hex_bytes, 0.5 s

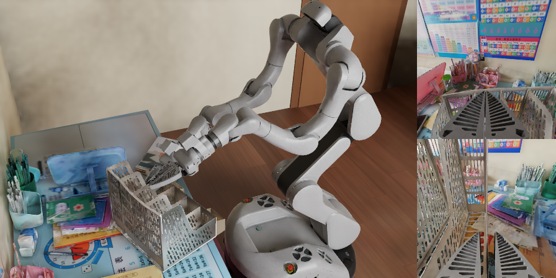R -244 1239 1458, -64 51 -58, -68 0 74, 29. L -185 1019 1218, -78 35 -51, -55 -1 83, 0. Camera 1319, 0 56 83, 100 0 0

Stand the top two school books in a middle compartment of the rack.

94F8065FC7FB81B81CC006F26FF56A86179D7D7FFF
